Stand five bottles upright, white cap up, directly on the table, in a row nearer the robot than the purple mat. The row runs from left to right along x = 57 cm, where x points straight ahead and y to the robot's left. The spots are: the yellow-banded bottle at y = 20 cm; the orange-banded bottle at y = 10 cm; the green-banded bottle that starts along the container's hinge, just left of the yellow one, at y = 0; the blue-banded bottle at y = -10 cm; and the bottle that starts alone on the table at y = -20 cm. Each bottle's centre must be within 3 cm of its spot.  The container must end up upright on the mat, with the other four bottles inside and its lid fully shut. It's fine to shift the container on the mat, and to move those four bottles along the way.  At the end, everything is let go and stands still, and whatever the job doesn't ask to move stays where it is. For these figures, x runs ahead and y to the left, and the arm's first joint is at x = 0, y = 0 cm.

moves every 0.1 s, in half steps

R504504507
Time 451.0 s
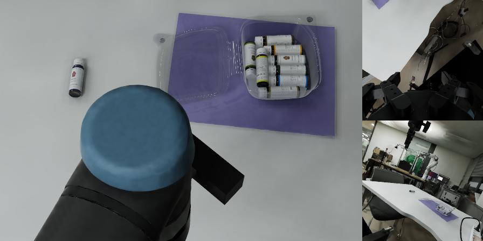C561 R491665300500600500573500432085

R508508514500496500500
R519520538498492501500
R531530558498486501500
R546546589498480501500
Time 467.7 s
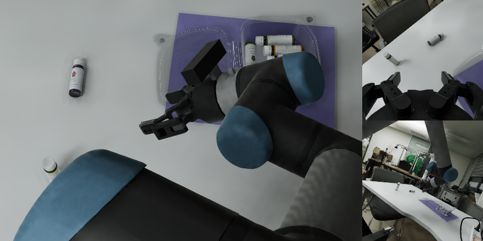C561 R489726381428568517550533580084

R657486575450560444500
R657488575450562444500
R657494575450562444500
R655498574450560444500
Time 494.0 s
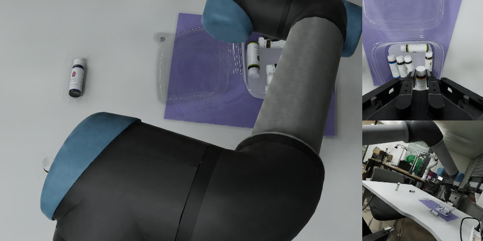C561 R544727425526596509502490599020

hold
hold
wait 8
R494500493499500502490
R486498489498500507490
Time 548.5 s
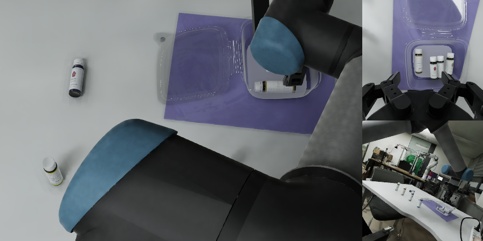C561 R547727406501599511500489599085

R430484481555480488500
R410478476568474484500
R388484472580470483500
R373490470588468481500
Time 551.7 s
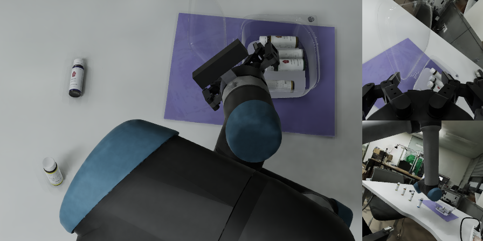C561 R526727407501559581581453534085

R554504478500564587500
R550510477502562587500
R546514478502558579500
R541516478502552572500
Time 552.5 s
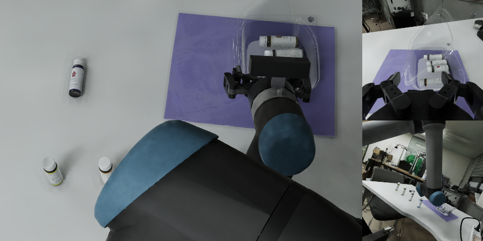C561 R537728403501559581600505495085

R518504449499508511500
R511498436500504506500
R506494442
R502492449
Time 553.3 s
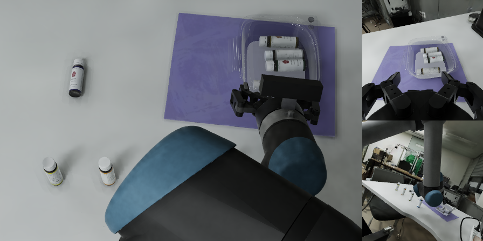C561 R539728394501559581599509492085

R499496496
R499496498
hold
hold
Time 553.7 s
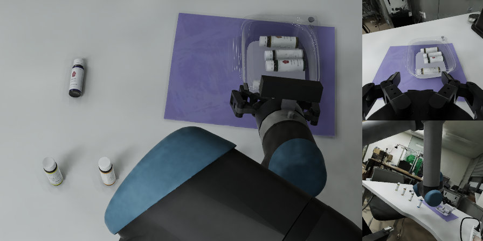C561 R539728393501559581599509492085

hold
hold
hold
R490500503498498499475
R480500504493498498475
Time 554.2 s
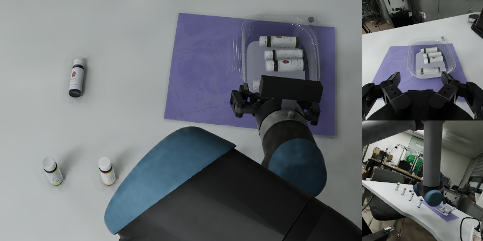C561 R538728393501559581599509493084

R452496508484494496475
R427494513476492497490
R389490520463488494490
R359486524454486492500
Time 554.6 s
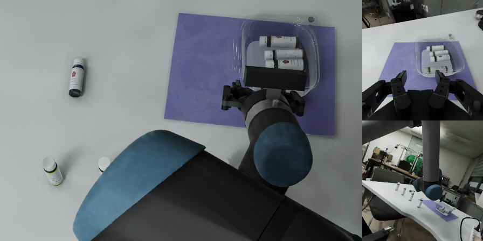C561 R531727395499566575600507495060

R333484528445484491500
R317484530441482490500
R307484531436480489500
R301484531436478487500
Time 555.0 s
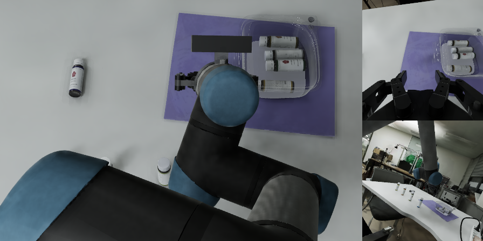C561 R510726398497582557600503501060

R299484531434478488500
R296484530434478488500
R296486530434480488500
R296490530434480488500
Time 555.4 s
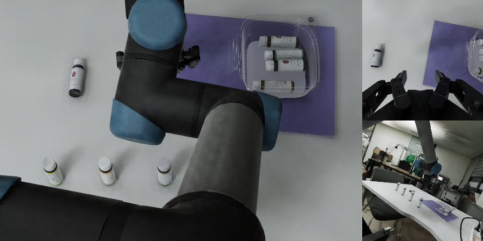C561 R486724402497594533600500510060

R300496529434480488500
R304498528436480489500
R322502525441482490500
R337502520445482491500
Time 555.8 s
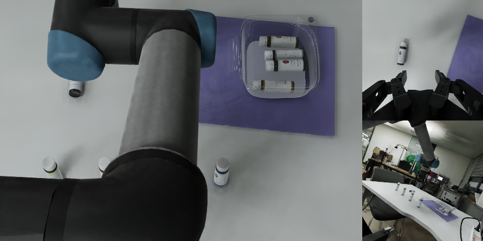C561 R463724406499600507598499518060

R363504517454486492500
R385506513462488492500
R415506510471492494500
R439508505480494495500
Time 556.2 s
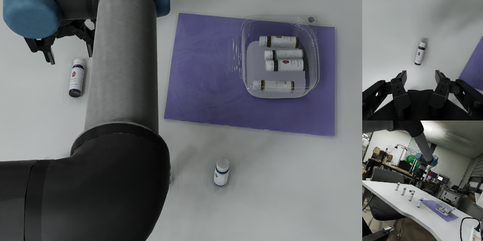C561 R449723408502600491597500523060

R461508503487496498500
R477508500493498498500
R487508499
R494508500
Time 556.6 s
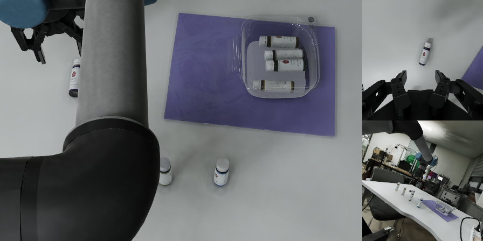C561 R445723409503599487597500524060

R496506499
R498506499
R498506499
R498506501
hold
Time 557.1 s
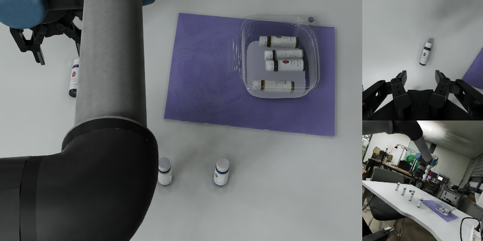C561 R445724408503599487597500524060

hold
hold
hold
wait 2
R503504503498502501482
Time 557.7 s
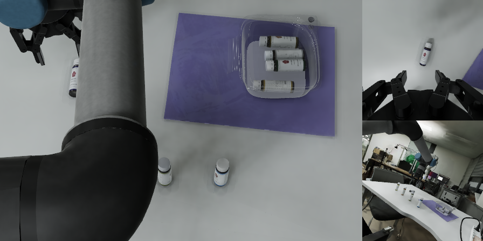C561 R445725409504599486597500524060

R504510505496506501482
R507528517489514499482
R509544524485524500490
R512564536480534497500
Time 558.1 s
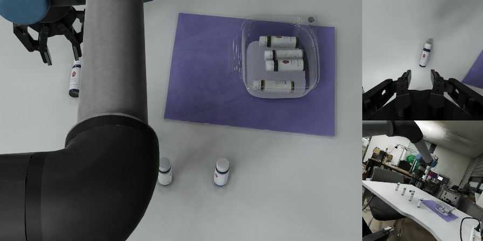C561 R445727410503598483598500519041

R517578543477540498500
R517580543477542498500
R516580541477540498500
R512576526481530499500
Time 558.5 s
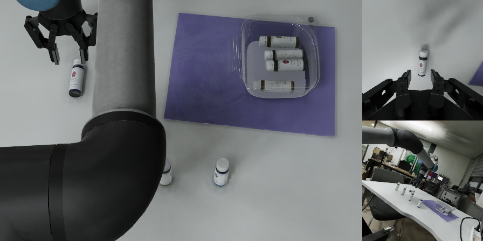C561 R447736415500596473600501503041

R510572512487522499500
R506566500491514498500
R504558493496508499500
R504548491
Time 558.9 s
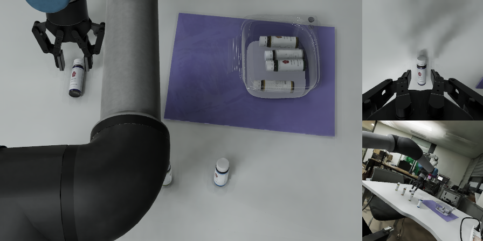C561 R448744416499595469600500496041

R502538491
R502528493
R503518495
R501510498
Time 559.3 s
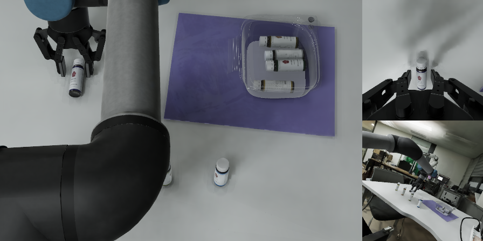C561 R448748415499595469600500496041

R502506499
hold
hold
hold
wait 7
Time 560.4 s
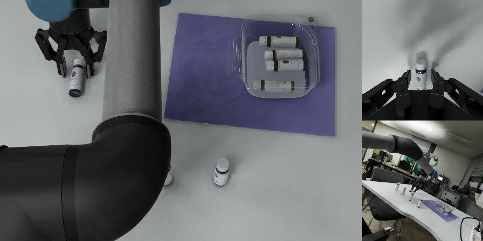C561 R448748415499595469600500495041

R499498498500500500460
R499500498500500500460
R499500498500500500460
hold
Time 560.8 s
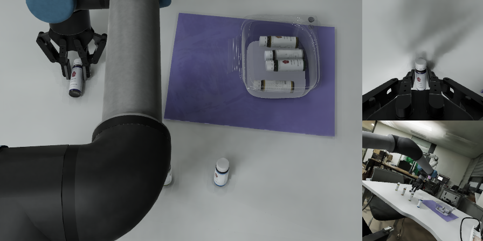C561 R448749415499595469600500495024

R500484500500500500473
R501472502500500500478
R501442502500500500478
R499414502500500500478
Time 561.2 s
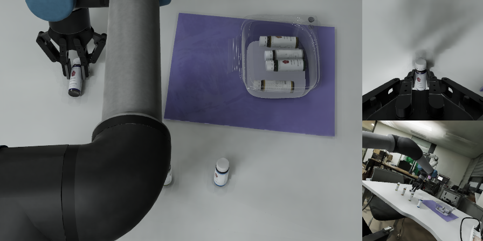C561 R448748415499595468600500495022

R499400504
R499392504
R499408504
R499424502
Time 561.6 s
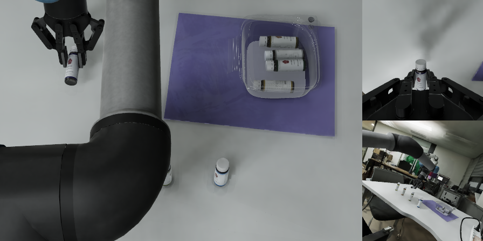C561 R448737415499595468600500495022

R499446502
R501464502
R501474502
R499482502
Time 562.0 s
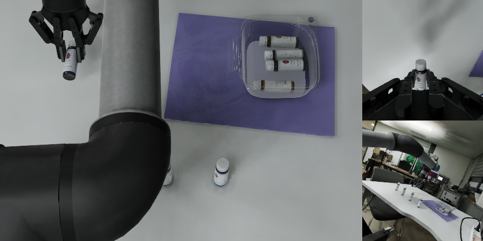C561 R448733415499595468600500495022

R499484504
R499486504
R499488504
R501490502
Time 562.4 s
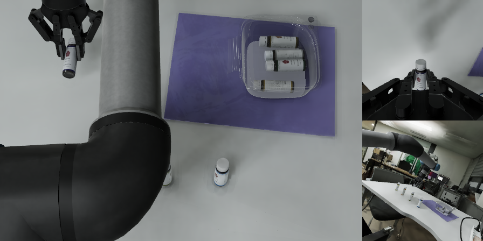C561 R448731415499595468600500495022

R500494500
hold
hold
R499504498
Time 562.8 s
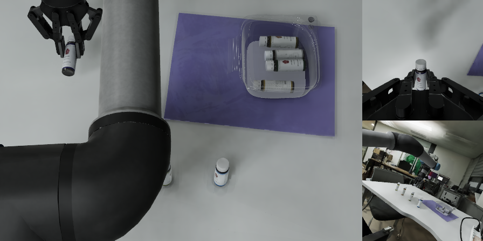C561 R448730415499595469600500495022

R499506498
R500506500
R500506500
R500504500
R500504500
R500504500
R507504496503498503490
R515502494506496505490
R535498484514490511490
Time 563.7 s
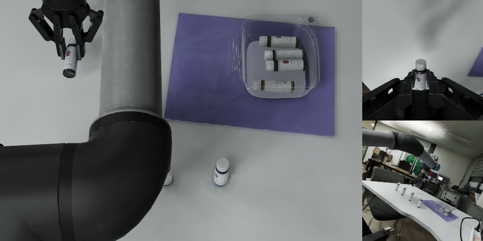C561 R448731415498595469600501496022

R553492476521484515490
R583486463531476522490
R604482451541470528490
R625478441549464534490
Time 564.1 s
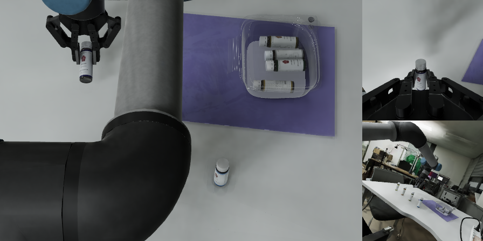C561 R457731411492598480599509505022

R637476433555460538490
R644474429557456540490
R647474426560456541490
R649474426560456541490
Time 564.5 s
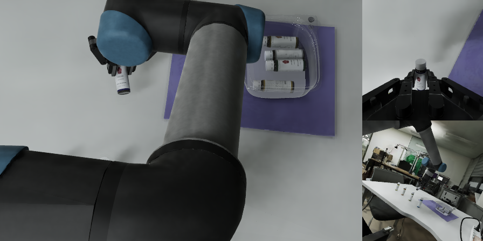C561 R474729404477597499594523526022

R649474426562456540490
R651472425562456540490
R651472425562456540490
R651472425562456540490
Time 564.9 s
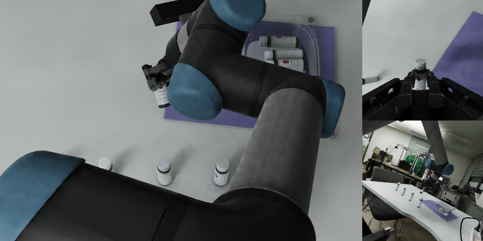C561 R492726395459589517582529549022

R649474426562456540490
R648478422562456540490
R645484418562456540490
R643492411560458543490
